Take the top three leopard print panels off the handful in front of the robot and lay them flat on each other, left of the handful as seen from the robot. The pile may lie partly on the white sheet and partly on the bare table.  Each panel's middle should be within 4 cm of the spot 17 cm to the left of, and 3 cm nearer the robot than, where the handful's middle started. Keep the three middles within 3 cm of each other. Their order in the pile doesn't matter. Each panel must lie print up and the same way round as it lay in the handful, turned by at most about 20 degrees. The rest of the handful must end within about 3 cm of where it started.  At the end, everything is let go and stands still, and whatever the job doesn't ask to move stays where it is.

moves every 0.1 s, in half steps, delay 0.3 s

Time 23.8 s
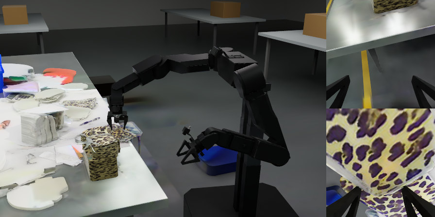C520 R437702704500600500400500492064e488613737 L516693603420556481485512598099e629692610

B492519500
B491519500
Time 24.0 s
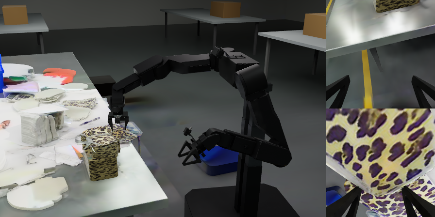C520 R438702702500600500400500492064e490614735 L517693601420556481485512598099e630692608

B491519500
B491519500
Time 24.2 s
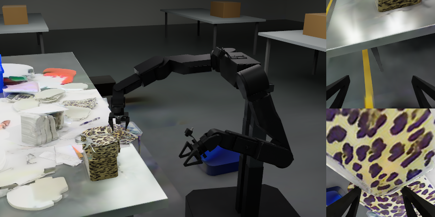C520 R439702700500600500400500492064e491614732 L519693598420556481485512598099e632692605

B491520500
B491520500
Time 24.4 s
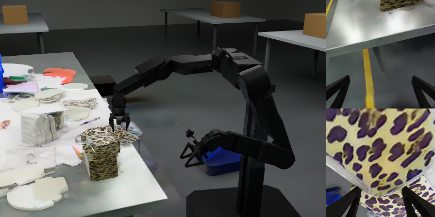C520 R440702698500600500400500492064e492614730 L520693597420556481485512598099e633692604

B491520500
B491519501
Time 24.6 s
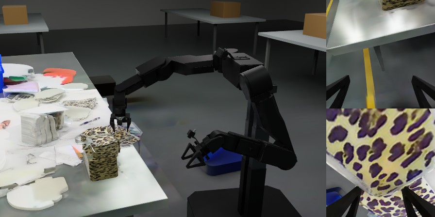C520 R442702695500600500400500492064e494614728 L521693594420556481485512598099e634692601

B492519500
B494514500
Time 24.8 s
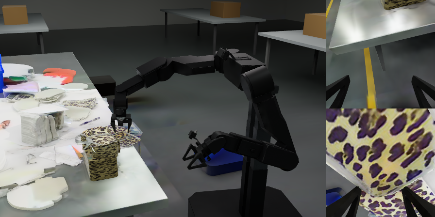C520 R443702694500600500400500492064e495614726 L522693593420556481485512598099e635692599

B495510500
B497506500
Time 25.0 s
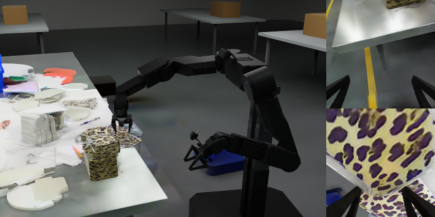C520 R445702691499600500400500493064e496614724 L524693590420556481485512598099e637692597

hold
hold
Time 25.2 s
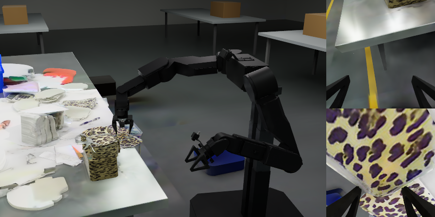C520 R445702689499600500400500493064e497614722 L525693588420556481485512598099e637692595

hold
hold
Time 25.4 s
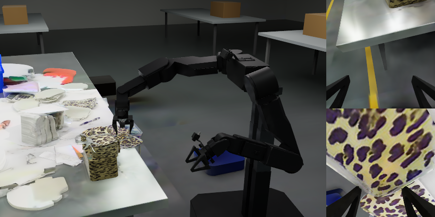C520 R446702689499600500400500493064e497614722 L525693588420556481485512598099e638692595

B497505500
B496509500
B496509500
B496507500
B497504500
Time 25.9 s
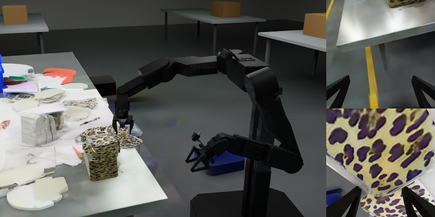C520 R446702689499600500400500493064e498614721 L525693588420556481485512598099e638692594

hold
hold
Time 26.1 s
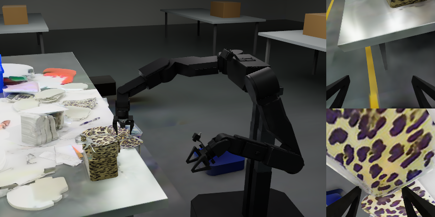C520 R446702688499600500400499493064e498614720 L526693587420556481485512598099e638692593

hold
B497505500
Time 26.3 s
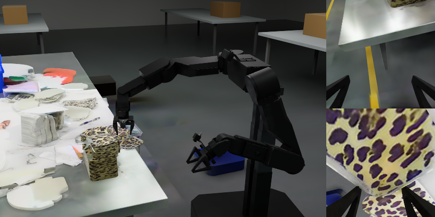C520 R447702687499600500400499493064e498614720 L526693586420556481485512598099e639692593

B496509500
B496509500
B497508500
B498505500
hold
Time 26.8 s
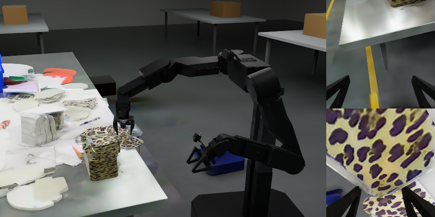C520 R447702686499600500400499493064e499614719 L526693585420556481485512598099e639692592

hold
hold
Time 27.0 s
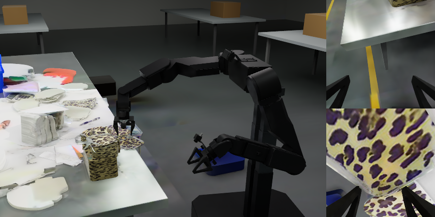C520 R447702686499600500400499493064e499614718 L527693585420556481485512598099e640692592

B498505500
B498509500
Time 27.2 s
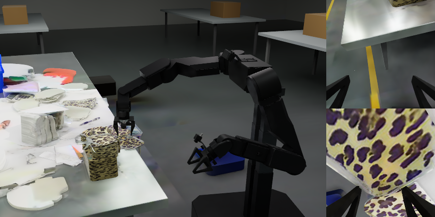C520 R447702686499600500400499493064e499614718 L527693585420556481485512598099e640692591

B498512500
B498515500
B499512501
B499508500
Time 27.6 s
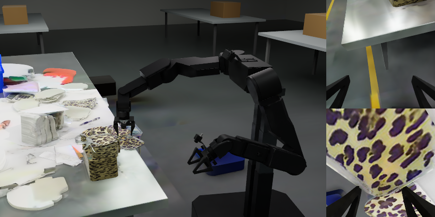C520 R448702685499600500400499493064e499614717 L527693584420556481485512598099e640692591

hold
hold
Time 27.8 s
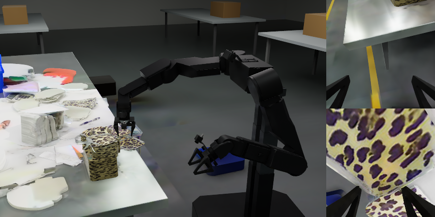C520 R448702683499600500400499493064e500614715 L528693582420556481485512598099e640692589

hold
hold
